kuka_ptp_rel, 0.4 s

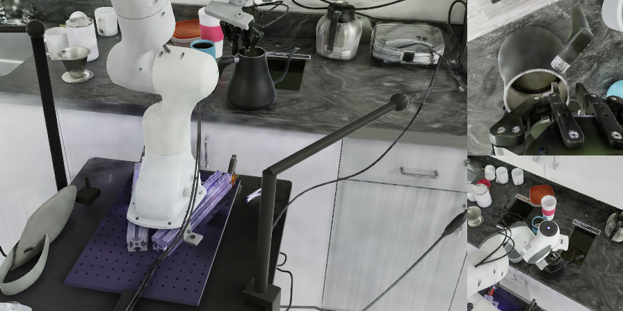R joints -6 -22 -10 -154 4 140 2, 411 -93 144, 15 8 -99, 36 92 13, 30. Camera -1092 -395 807, 81 17 -56, 21 -98 0

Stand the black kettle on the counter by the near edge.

PTP_REL {A1 0.05, A2 0.17, A3 -0.03, A4 -0.10, A5 0.13, A6 0.36, A7 -0.04}
GRIP(0.2)
